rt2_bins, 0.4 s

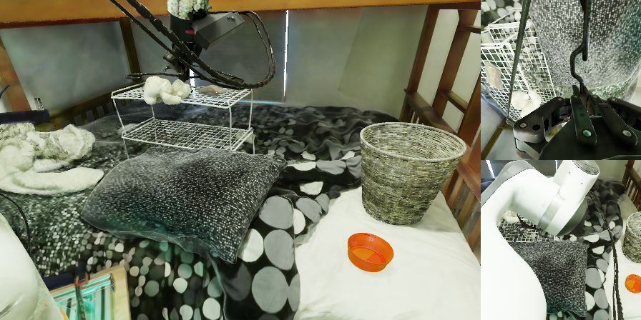R 380 384 476, -6 47 -88, -81 -54 -23, 9. Camera 230 -347 621, 33 81 -49, 92 -40 -4

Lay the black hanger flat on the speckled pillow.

0 119 111 98 130 121 138 254
